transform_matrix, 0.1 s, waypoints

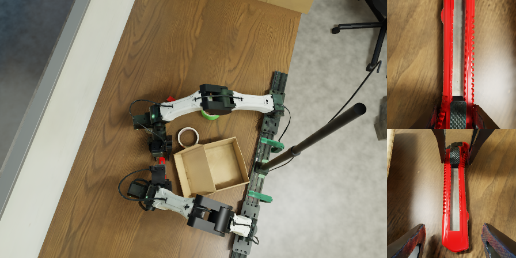R 409 76 23, -28 78 -55, 93 36 3, 48. L 377 178 15, 5 -34 -94, -95 -32 6, 32. Camera 231 225 1322, 6 -23 -97, -96 -27 0
right matrix: -0.219 0.934 -0.282 0.409 0.507 0.356 0.785 0.076 0.834 0.028 -0.552 0.023; gripper: 0.048
left matrix: 0.319 -0.946 0.055 0.377 -0.884 -0.318 -0.342 0.178 0.341 0.061 -0.938 0.015; gripper: 0.032

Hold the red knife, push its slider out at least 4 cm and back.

right matrix: -0.181 0.941 -0.286 0.404 0.511 0.339 0.790 0.086 0.840 -0.003 -0.542 0.009
left matrix: 0.315 -0.947 0.065 0.386 -0.885 -0.318 -0.341 0.177 0.344 0.050 -0.938 0.022; gripper: 0.000
